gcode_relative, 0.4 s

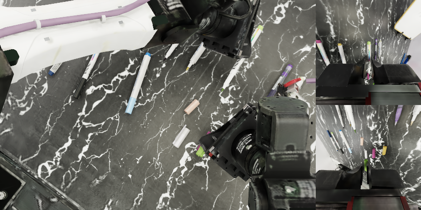R 286 -25 75, 26 48 -84, -1 -87 -50, 10. L 452 18 82, 51 -44 -74, 1 -86 51, 10. Camera 178 -4 760, 15 12 -98, 58 -82 -2

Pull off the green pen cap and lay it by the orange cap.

T1 G91 G1 X22.2 Y-39.4 Z-13.3 A-14.6 B-3.7 C-0.2 S0.0
T2 G91 G1 X7.3 Y16.8 Z-19.0 A14.4 B3.6 C-0.3 S0.0
